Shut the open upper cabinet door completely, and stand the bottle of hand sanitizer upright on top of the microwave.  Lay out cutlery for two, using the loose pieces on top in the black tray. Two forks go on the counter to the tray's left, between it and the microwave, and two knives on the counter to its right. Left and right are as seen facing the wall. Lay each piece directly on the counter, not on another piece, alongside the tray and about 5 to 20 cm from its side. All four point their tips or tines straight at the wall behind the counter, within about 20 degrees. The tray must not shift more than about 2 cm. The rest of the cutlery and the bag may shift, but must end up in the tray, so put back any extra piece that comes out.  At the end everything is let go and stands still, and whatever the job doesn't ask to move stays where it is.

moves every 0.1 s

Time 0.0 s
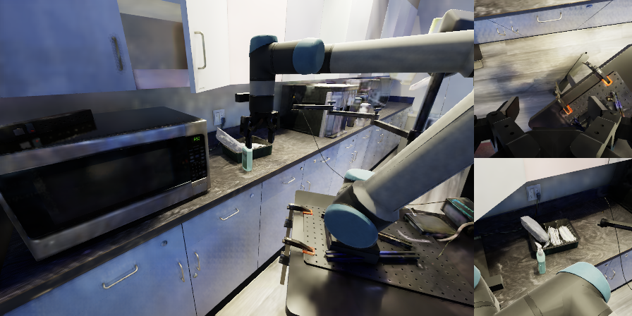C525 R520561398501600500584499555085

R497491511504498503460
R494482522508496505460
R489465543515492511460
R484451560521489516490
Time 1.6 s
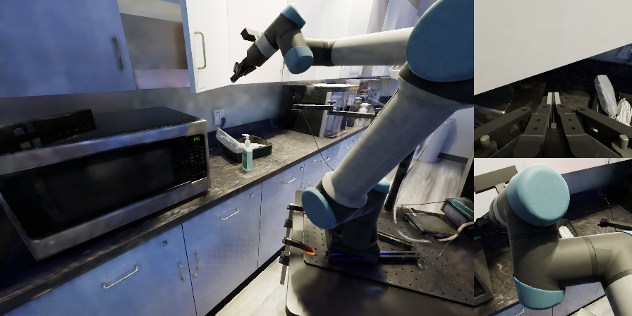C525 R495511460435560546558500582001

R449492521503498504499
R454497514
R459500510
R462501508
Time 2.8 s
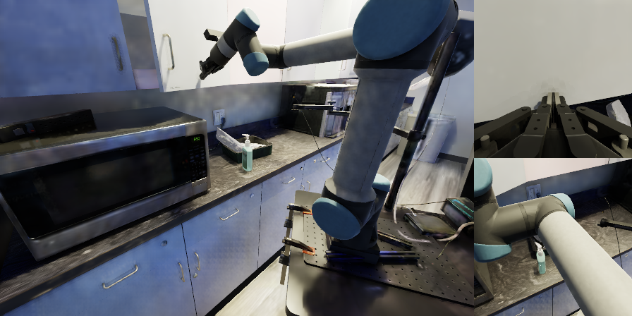C525 R461509472436557552563500578001

R441502526500509500499
R446502525500508500499
R454503524500507500499
R460503523500505500499
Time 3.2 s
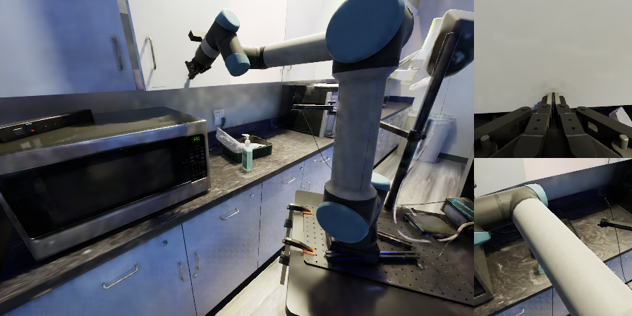C525 R448509479440557556568500573001

R472503517499504499499
R481503511
R489503506
R494503502
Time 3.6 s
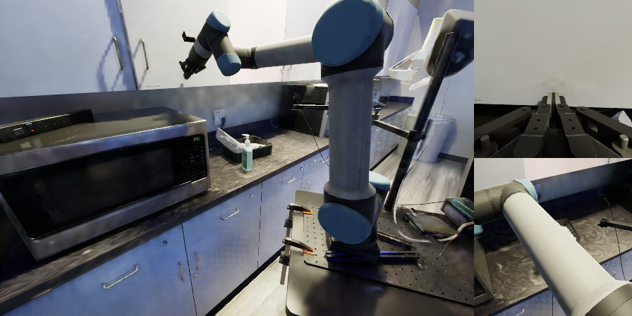C525 R443509482442557558570500571001

R497503501
R498503500
R499503500
R499502499
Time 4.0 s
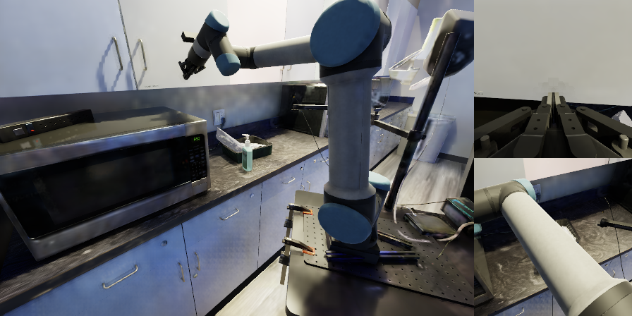C525 R442509482442558558571500571001

R500502499
hold
hold
hold
R510501489501500501540
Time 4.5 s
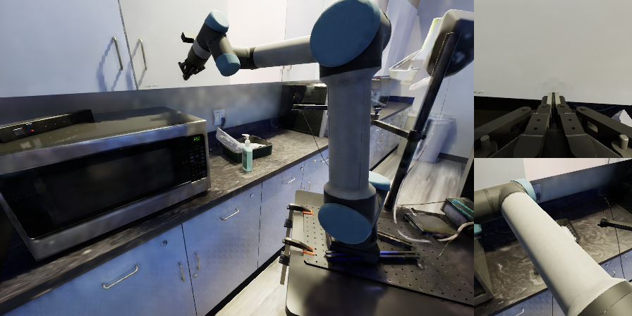C525 R442510482442558557571500571001

R519502478501500501540
R537505461501500501540
R551508449500501500540
R566517448500502500540
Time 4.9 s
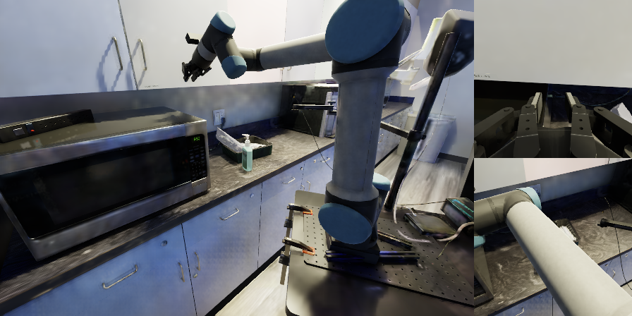C525 R449512475442558558571500571036

R577526452499504499540
R585539471499507499540
R591550488498510499540
R593559506498512498529
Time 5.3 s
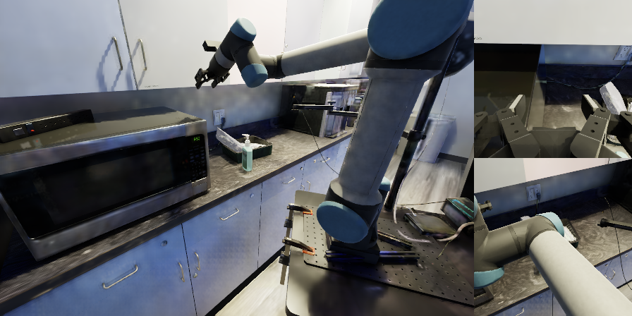C525 R469520466446559560574500567075

R593564518498513498515
R592567525498514498500
R591569529498514498500
R589572530498514498500
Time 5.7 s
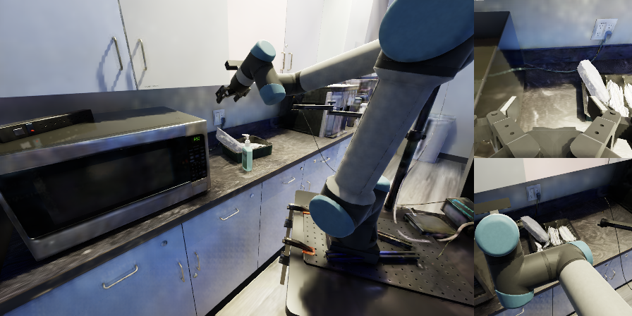C525 R490537472454562564581500559085

R587574530497514498500
R579579527498512499500
R571584523498511499500
R558588518499508499500
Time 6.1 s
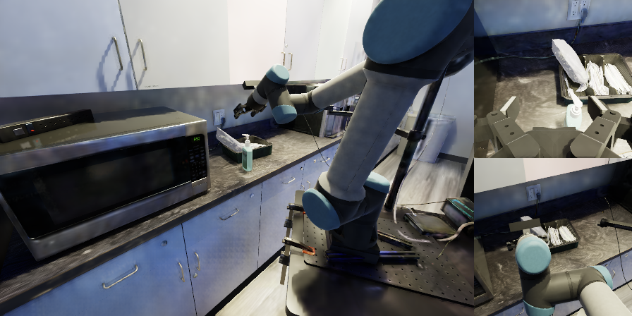C525 R509556479462564567587500550085

R548592514499506499500
R537595510499504500500
R529596506
R521585504
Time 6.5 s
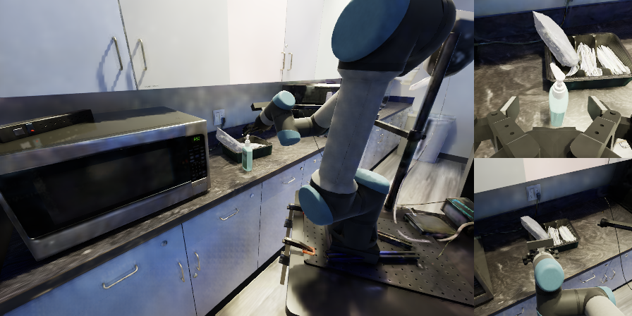C525 R519579482464564568589500546085

R516574502
R511551501
R507532501
R505518501
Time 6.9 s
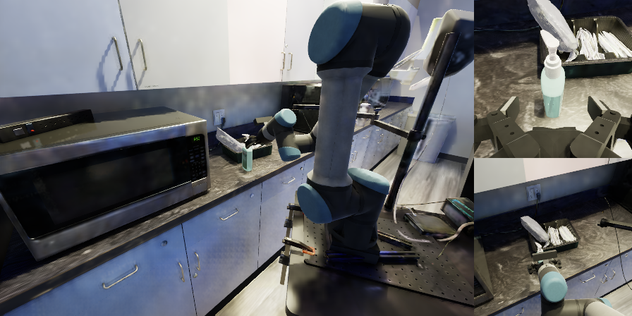C525 R522593482465564568589501546085

R503509501
R502504501
R502502501
hold
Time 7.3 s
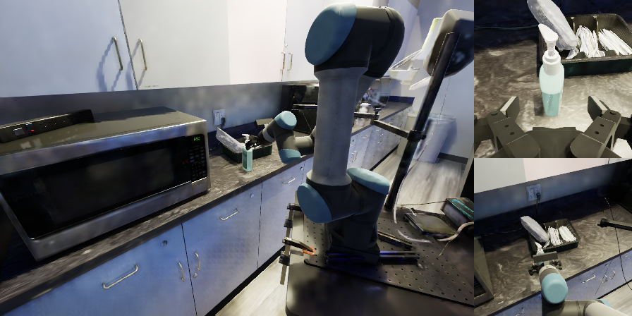C525 R522595482465564568589501546085

hold
hold
hold
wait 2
R494508509500501500481
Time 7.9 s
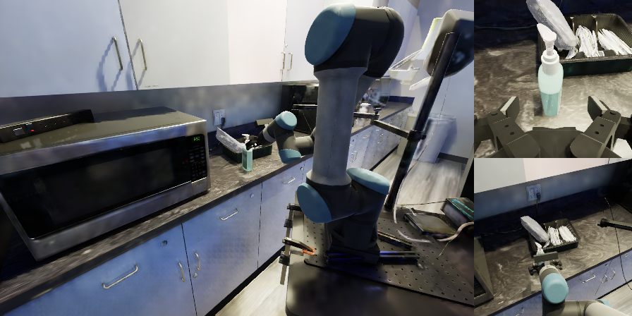C525 R522595482465564568589500546085

R488516518500503500481
R481526529500504500481
R476533537500506500490
R475534540501506500500
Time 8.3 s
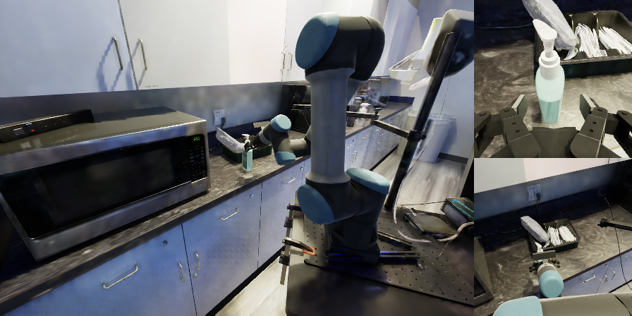C525 R519600488467565569590500543066

R475534539501506500500
R481526529501504500460
R486517519500503500460
R491510511500502500460
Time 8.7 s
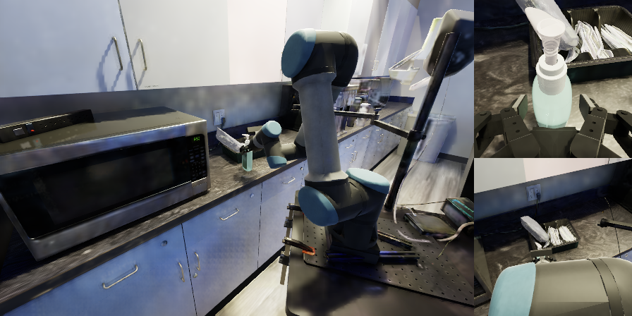C525 R515607496470564570592500539057

R495505505
R497502502500500500460
R498501501500500500460
R499490499500500500460
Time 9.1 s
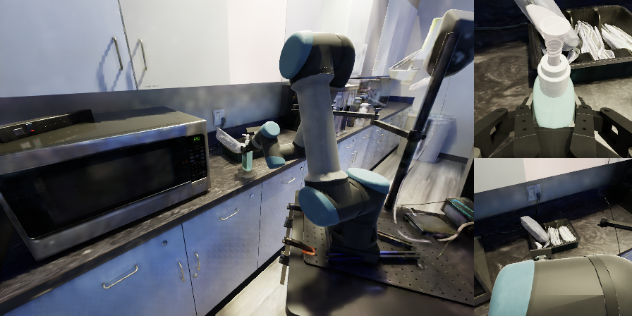C525 R514608497470564571592500539040

R500480498500500500460
R501464496
R502450495
R502448495
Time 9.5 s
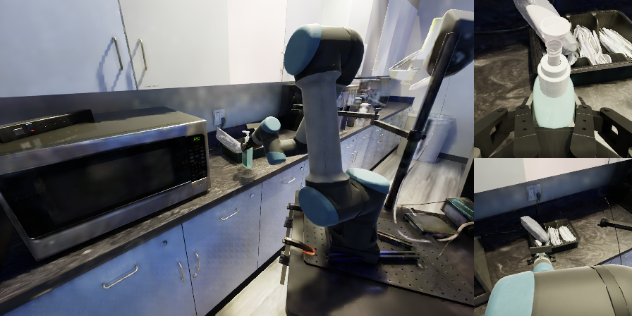C525 R514601496471565570592500538040

R503449496
R502462497
R501473498
R501483499
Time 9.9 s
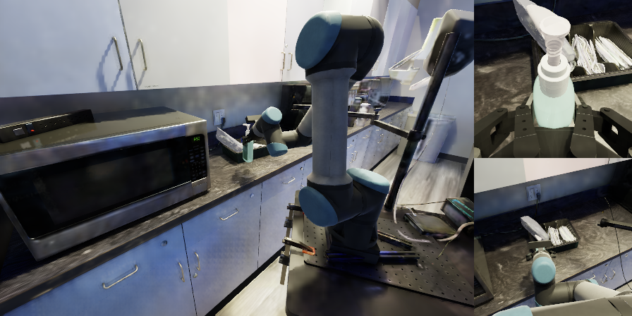C525 R515593495471565570592500539040

R501489500
R500492501
R500494501
R500495501
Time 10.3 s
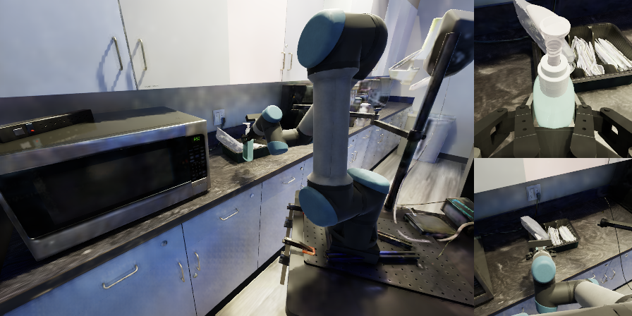C525 R515591495471565570592500539040

R500496501
R500498501
hold
hold
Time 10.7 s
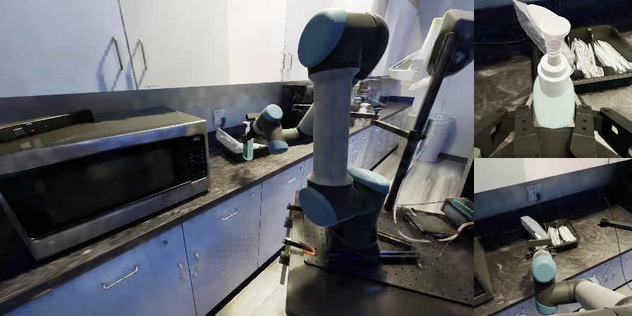C525 R515590495470564571592500539040

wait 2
R499486497
R498470494
R494442488500499500490
R490419482500498500490
R483402474500495500490
